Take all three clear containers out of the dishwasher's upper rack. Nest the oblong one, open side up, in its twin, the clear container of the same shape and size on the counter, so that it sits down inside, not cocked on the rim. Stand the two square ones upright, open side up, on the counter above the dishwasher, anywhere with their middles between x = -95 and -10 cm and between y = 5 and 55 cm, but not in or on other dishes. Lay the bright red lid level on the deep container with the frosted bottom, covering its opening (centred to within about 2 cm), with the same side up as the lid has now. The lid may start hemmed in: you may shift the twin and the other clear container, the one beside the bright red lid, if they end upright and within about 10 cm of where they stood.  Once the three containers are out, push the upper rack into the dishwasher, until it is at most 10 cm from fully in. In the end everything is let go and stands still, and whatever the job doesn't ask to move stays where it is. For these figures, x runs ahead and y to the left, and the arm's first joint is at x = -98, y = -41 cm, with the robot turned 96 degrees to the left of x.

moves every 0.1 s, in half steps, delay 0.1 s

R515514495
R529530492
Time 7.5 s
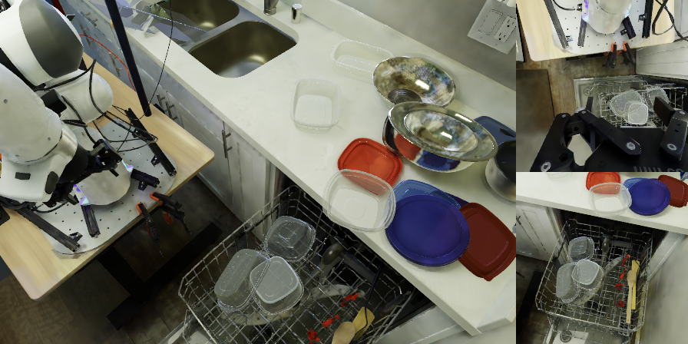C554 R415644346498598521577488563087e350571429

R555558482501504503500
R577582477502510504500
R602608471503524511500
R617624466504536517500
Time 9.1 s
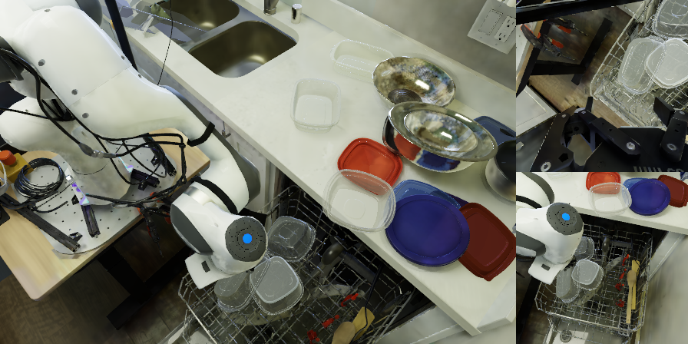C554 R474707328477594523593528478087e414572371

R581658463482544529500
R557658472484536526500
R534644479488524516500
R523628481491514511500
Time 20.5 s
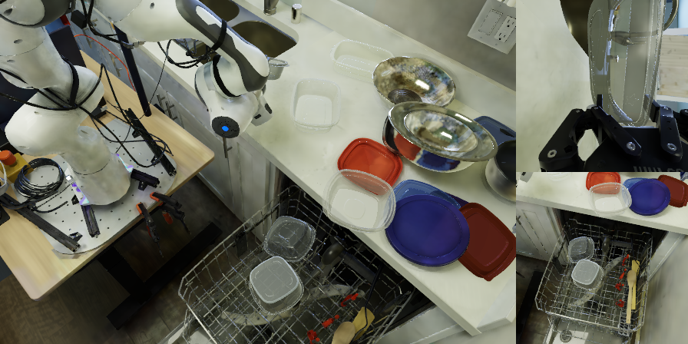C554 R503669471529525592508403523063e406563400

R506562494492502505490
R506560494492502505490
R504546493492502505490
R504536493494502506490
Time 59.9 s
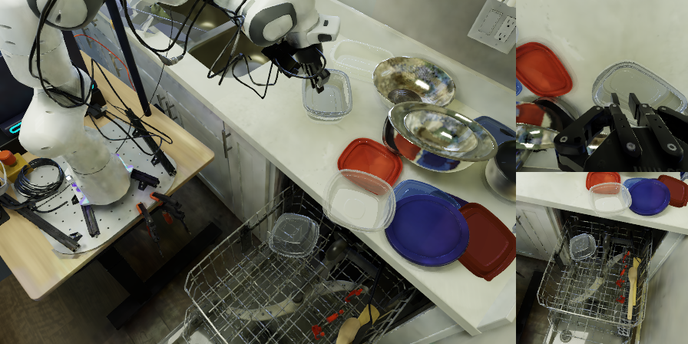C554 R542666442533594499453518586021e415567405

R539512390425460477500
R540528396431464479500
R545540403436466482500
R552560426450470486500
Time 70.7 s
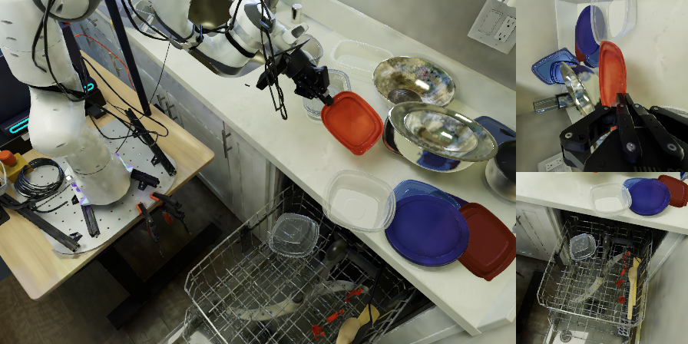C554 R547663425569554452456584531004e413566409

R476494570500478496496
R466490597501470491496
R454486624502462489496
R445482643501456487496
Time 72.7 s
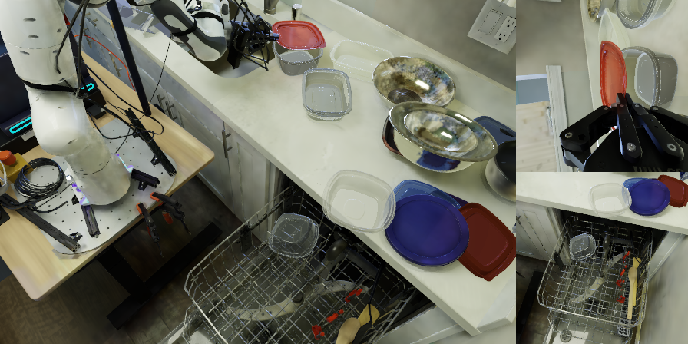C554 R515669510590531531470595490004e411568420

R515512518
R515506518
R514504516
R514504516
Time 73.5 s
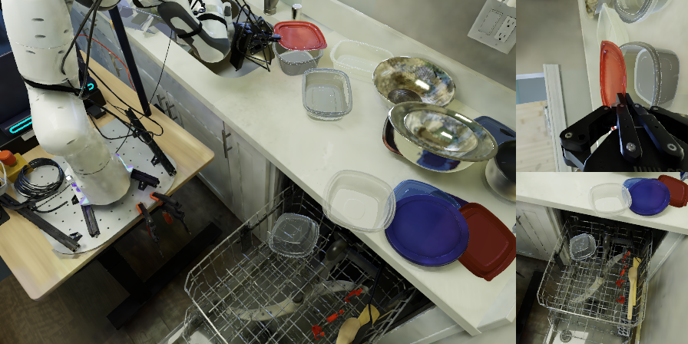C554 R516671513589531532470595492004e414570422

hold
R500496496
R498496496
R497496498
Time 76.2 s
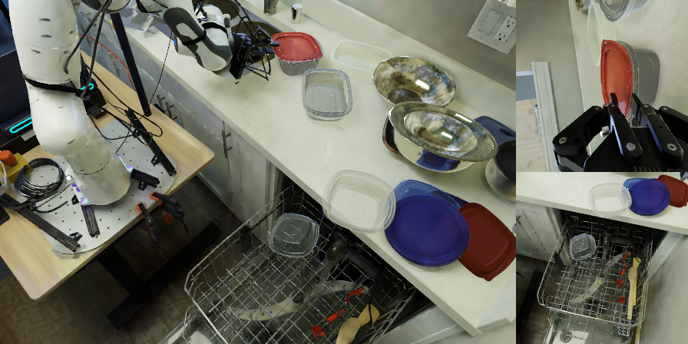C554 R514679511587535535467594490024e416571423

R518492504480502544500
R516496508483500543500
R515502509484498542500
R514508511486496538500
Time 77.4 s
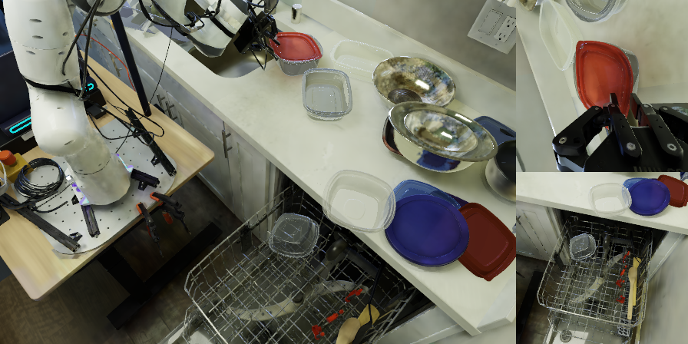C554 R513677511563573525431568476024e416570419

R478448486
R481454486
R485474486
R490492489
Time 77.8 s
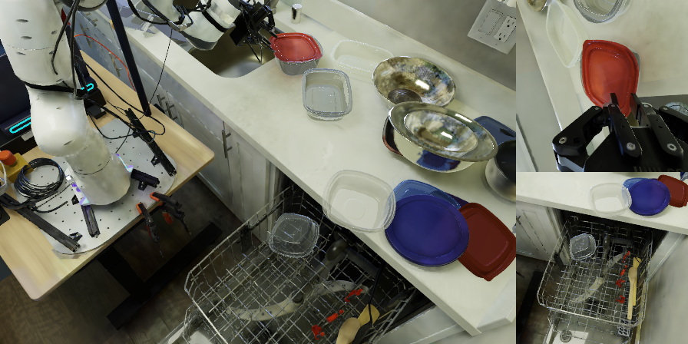C554 R510670510563573525431568476024e411567417

R495504492
R498508496
R499508497
R501506498
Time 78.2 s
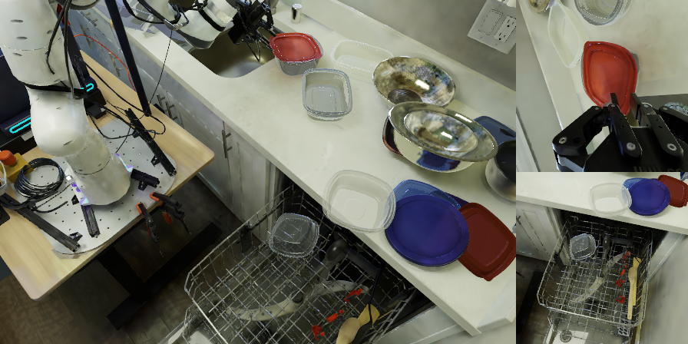C554 R509669509563573525431568476024e409566416

R501504498
R502504501
R501504503
R501504503
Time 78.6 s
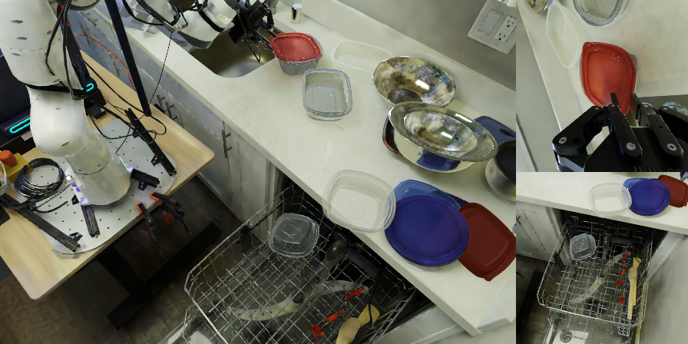C554 R509669509562574525430567475024e409566416

R501504503
R501504503
R501502503
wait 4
R500508500498502508476
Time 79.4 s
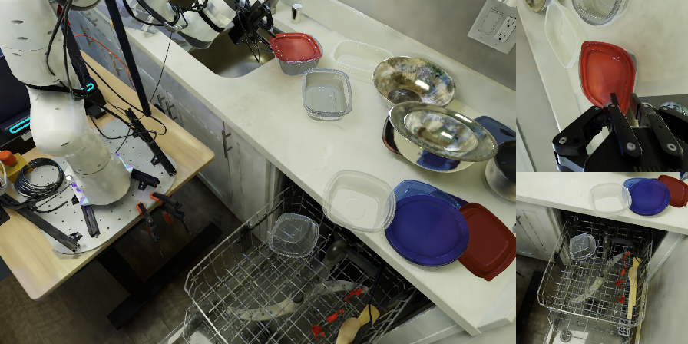C554 R509669509562574525430567475024e409566416

R497516498493502515476
R491526495488500523478
R489536491484500530488
R487540487482500533500
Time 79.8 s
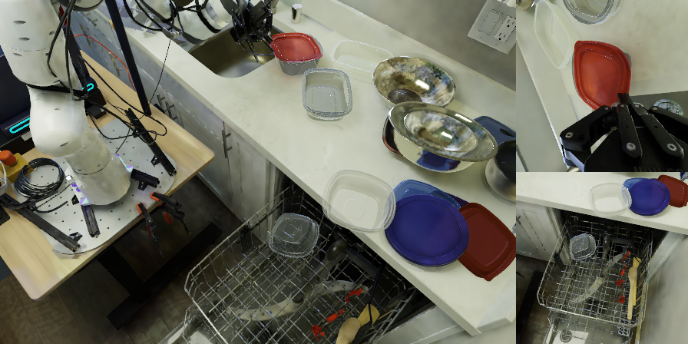C554 R508672509555580523424560474001e410566416

R486540489481500535500
R493536493484500530500
R497534498487500525500
R505536503491500515500
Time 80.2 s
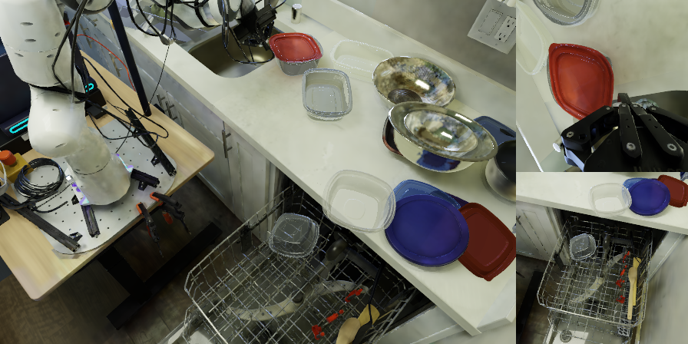C554 R505677507540590516415543470000e413568416

R510538504494500510500
R515528507497500505500
R519518507
R525506508
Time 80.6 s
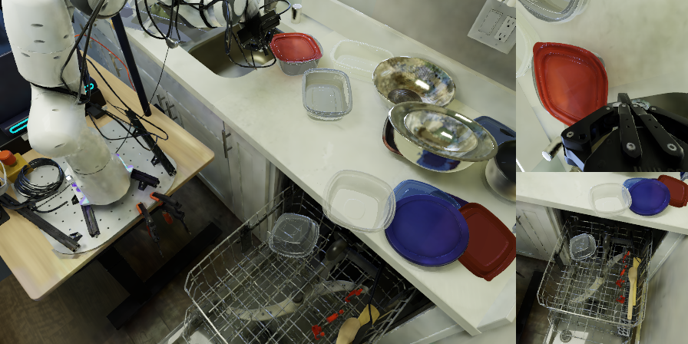C554 R505683507535593515413538469000e417570417

R528500508
R530498509
R529498506
R529500506
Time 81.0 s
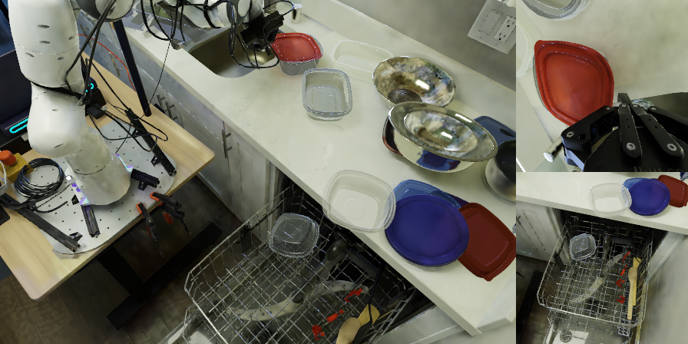C554 R508683509535593515413538469000e420571418

R530500504494500499500
R516494500494500499500
R501486494494500499500
R494464491
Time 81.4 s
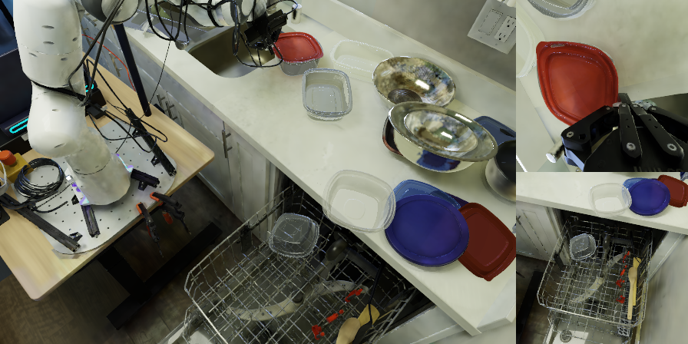C554 R510683509534593515413538469000e421572418

R488440488
R488422485494502499500
R488414481494502499500
R488426481494502499500
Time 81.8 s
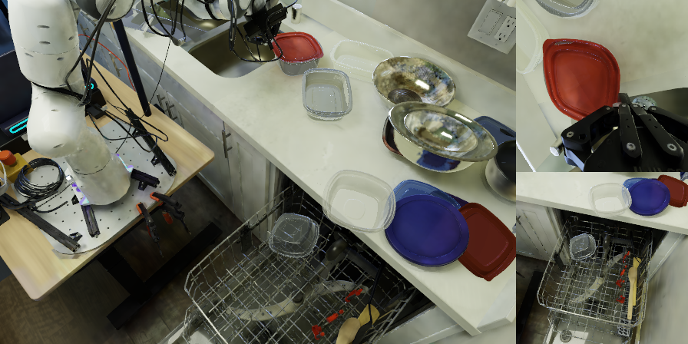C554 R509675510534593516413537468000e418570417

R490442482494502499500
R492464483494502499500
R493480484494502499500
R495490485
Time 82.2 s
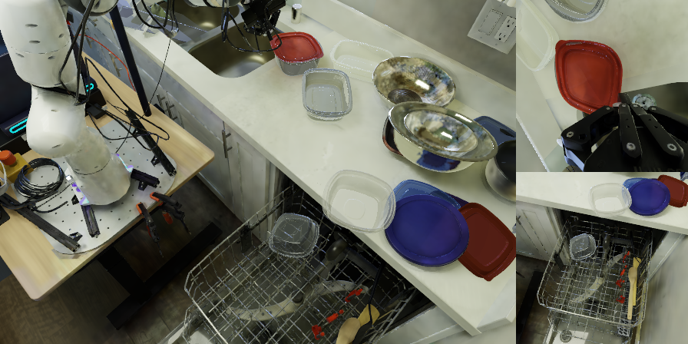C554 R508669510535593515413538468000e414568416

R495494485
R495494485
R497494486
R497492486
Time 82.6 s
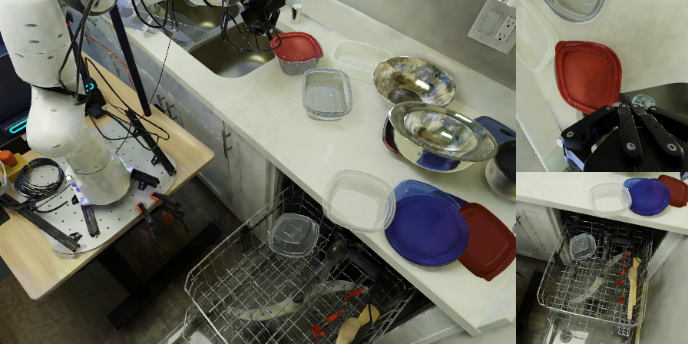C554 R508669509535593514413537468000e413568416

R497492489
R497494493
R498498496
hold
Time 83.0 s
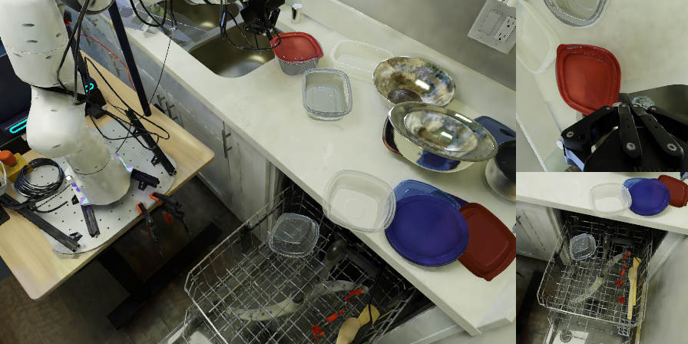C554 R508668508535593513413537468000e412567416

R498504499
hold
hold
hold
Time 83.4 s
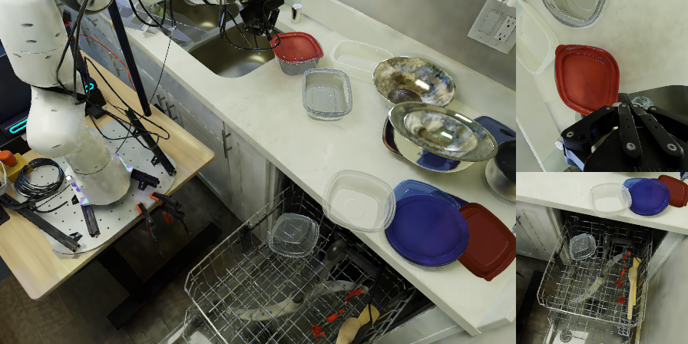C554 R507668507535593512413537468000e412567416

hold
hold
R497492482503502499540
R492484463503502499540
R482470426503502499540
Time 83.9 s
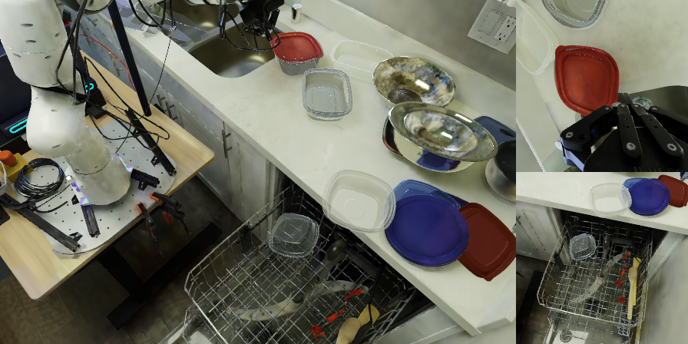C554 R507668506535593512412537469011e409566415

R471456398503500499540
R460456366506516506540
R452462341510532511540
R448476332515552518540
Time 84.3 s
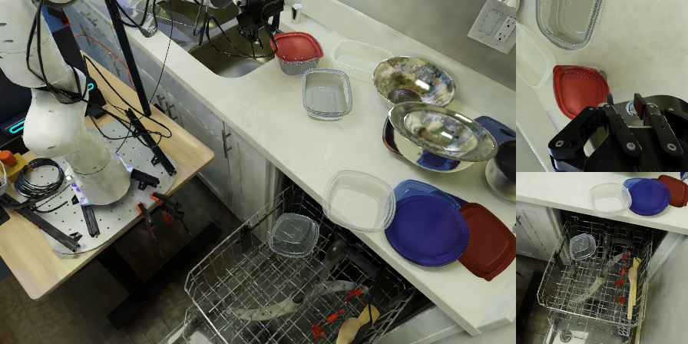C554 R504663490531594513409533477045e398562411

R447488327518566525540
R447496334520578529534
R450498345522584532526
R451498358522588532517
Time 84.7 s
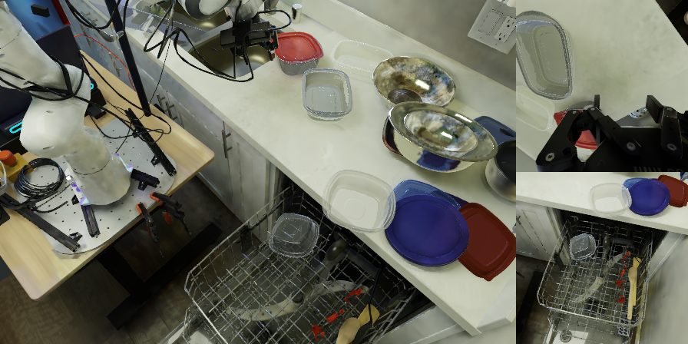C554 R497663464521597512403519516078e383559408

R455498367524592534509
R459498376523594535500
R460498382523596535500
R463498388522598537500
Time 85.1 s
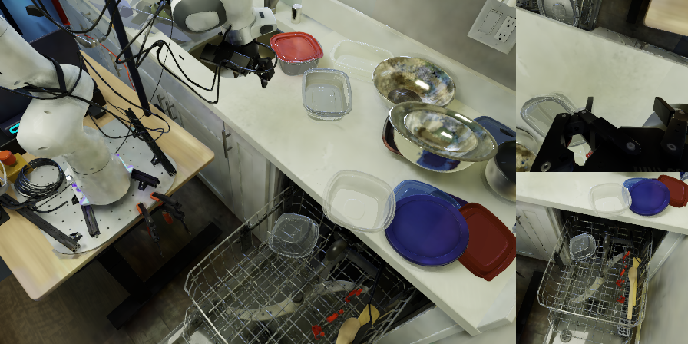C554 R492664445511598515417501556087e376559407

R465496392524598538500
R469498394523598540500
R472500396523598540500
R477508399522600541500
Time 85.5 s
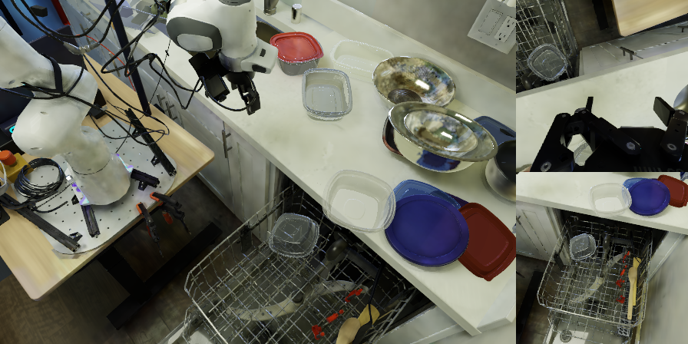C554 R486664426501598522458480589087e373559406

R481512401522600541500
R489520404521600543500
R495528405521600546500
R502540409521600546500
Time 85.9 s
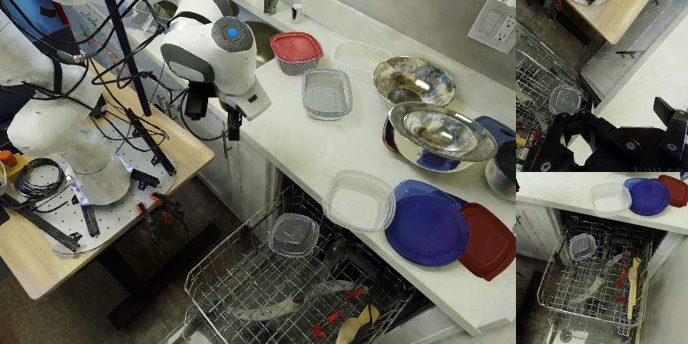C554 R482667407495594534520468593087e376559405

R509546412522598549500
R517554414524598550500
R524558414525598551500
R534564418527598552500
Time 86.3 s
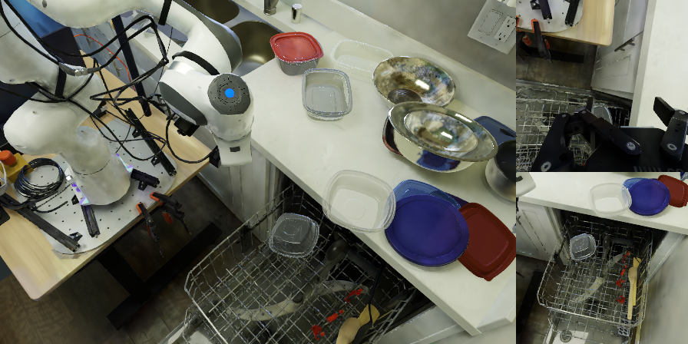C554 R480675393495589545570471565087e385559400

R540568419527596552500
R545576422528596554500
R549582424529594556500
R554590427529594556500
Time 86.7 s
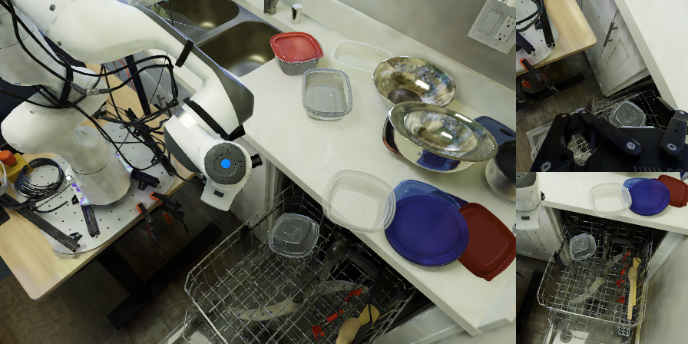C554 R482684382499583556596484525087e396561392

R557598430530594554500
R562604430532592555500
R563612428532592555500
R567618426532590555500
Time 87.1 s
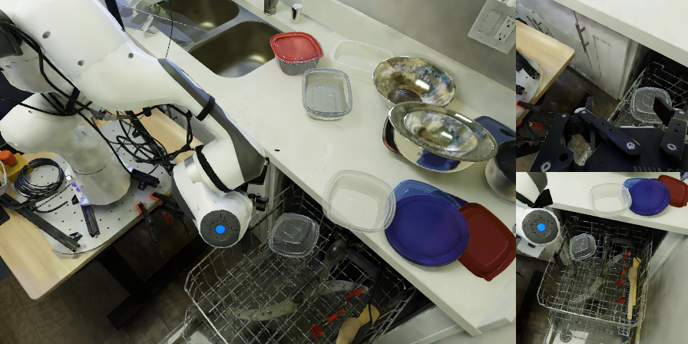C554 R487698372509573568595515471087e411568378

R566624423532588555500
R569632425535586554500
R570638428535584554500
R577648444536582552500e598626424
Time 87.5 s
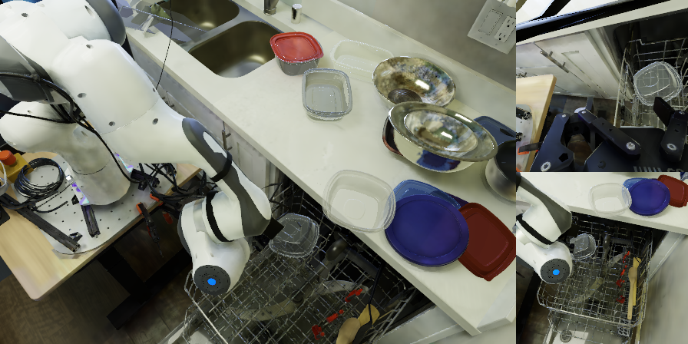C554 R494712364521566572570541442087e421577368

R582656459537580551500e595634434
R588658486535572547500
R590658510534566544500
R591652532526552537500
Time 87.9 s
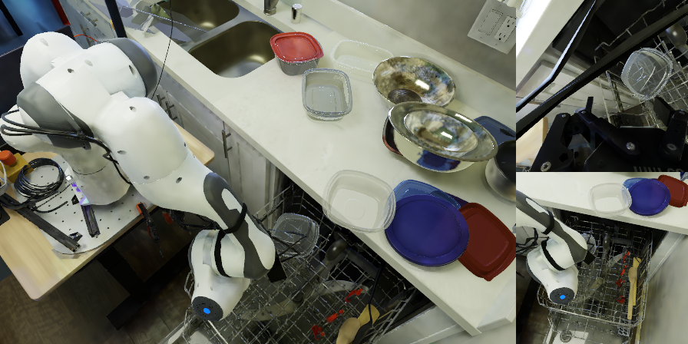C554 R504733359538558572525569432087e433594358

R591644546522542530500
R584632547514526520500
R575622542509516512500
R554616523503508507500
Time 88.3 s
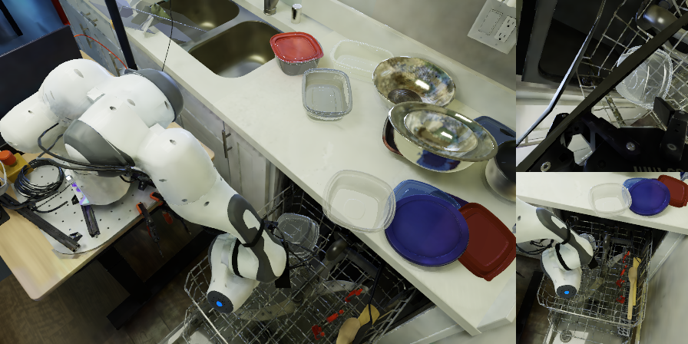C554 R514748366543556571507576436087e441607356

R537614509501506506500
R523600497
R516586493
R513564494
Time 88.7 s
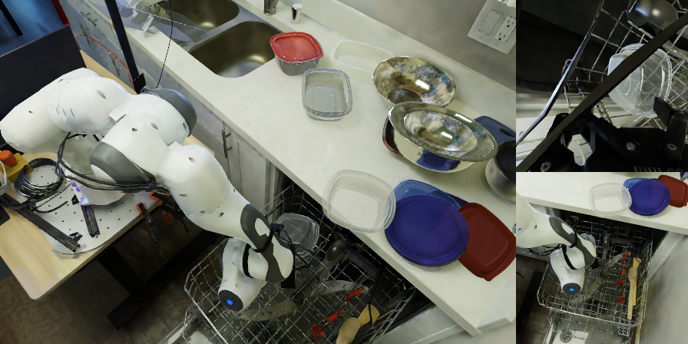C554 R518762369543556571504577437087e445618356

R511546493
R510534495
R509526496
R507526497
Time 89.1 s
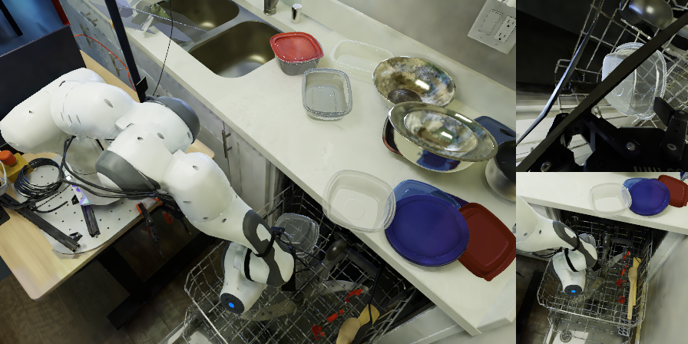C554 R519764369543556571504577437087e446622355

R506526499
R502524501
R502520501
R503512502
